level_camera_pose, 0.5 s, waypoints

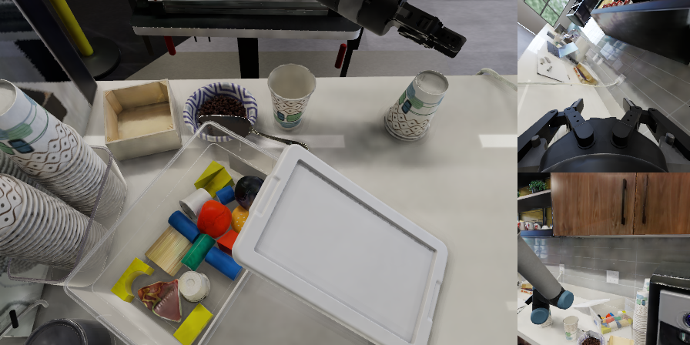R 303 376 410, 77 4 -64, -44 -69 -57, 79. Camera 579, -1 89 45, 100 1 0
R576594352577504436456431443079

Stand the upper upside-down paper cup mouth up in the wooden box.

R576598352577504436436501423085
